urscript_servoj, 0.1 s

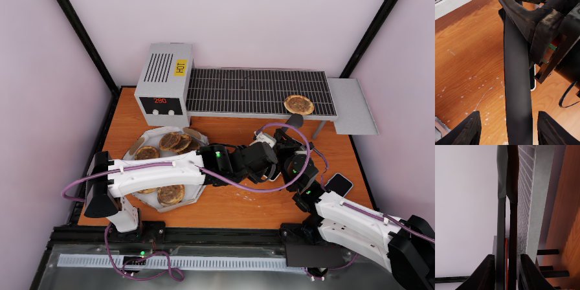R joints 39 51 11 38 31 93, 286 -185 219, 99 14 -3, -4 4 -100, 17. L joints -75 96 86 -42 -26 -27, 180 -103 233, 57 -43 -70, -62 -78 -3, 43. Camera -147 1 851, 52 2 -85, 2 -100 -2
servoj([0.6852, 0.8868, 0.1920, 0.6702, 0.5325, 1.6193]) # right
rq_move(207) # right
servoj([-1.3156, 1.6803, 1.4994, -0.7249, -0.4581, -0.4720]) # left
rq_move(131) # left

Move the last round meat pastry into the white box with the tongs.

servoj([0.6107, 0.7871, 0.3561, 0.2985, 0.4087, 1.5731]) # right
rq_move(223) # right
servoj([-1.3546, 1.5454, 1.5439, -0.8793, -0.4443, -0.3683]) # left
rq_move(115) # left
